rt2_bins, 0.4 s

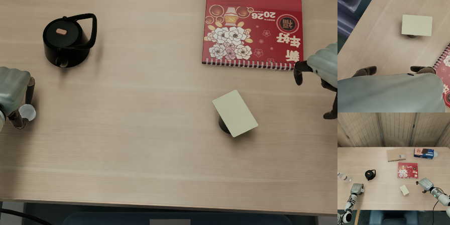R 374 -252 110, -16 27 -95, 85 52 0, 68, tips -15 80 134, -24 137 147, -29 68 88, -42 76 75, -56 79 64. L 378 281 17, 0 -9 -100, 100 -7 1, 29, tips -14 92 120, 3 119 145, 13 72 90, 29 79 81, 45 83 69. Camera -1 4 847, 42 0 -91, 2 -100 1

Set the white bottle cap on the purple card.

0 128 128 128 128 128 128 71 128 128 128 128 128 128 128 128 128 128 128 128 128 128 128 128 127 133 128 129 128 221 128 128 128 128 128 128 128 128 128 128 128 128 128 128 128
